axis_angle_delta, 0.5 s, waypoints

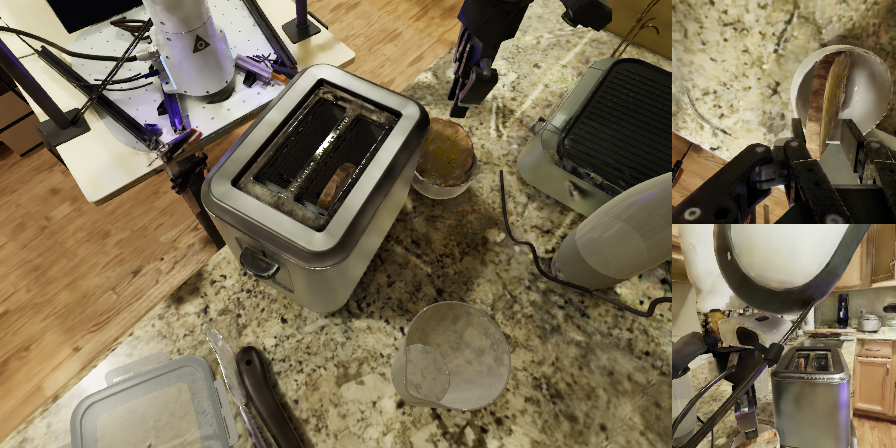R 520 183 138, 5 -10 -99, 72 -69 11, 33. Camera 727 -213 549, -36 29 -89, 63 77 0

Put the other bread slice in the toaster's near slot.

position: 0.5 -0.4 -3.7; rotation: -0.28 0.12 -0.95 0.3; gripper: 3.2
